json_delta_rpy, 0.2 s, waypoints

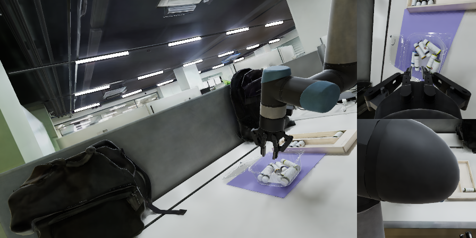R 514 32 110, 43 -3 -90, -88 -24 -42, 28. Camera 71 598 381, 86 -51 -5, -49 -79 -37

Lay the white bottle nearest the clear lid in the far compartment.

{"arm": {"position": {"x": 1.1, "y": 0.2, "z": -5.6}, "rotation": {"roll": 0.4, "pitch": -0.1, "yaw": 0.3}}}
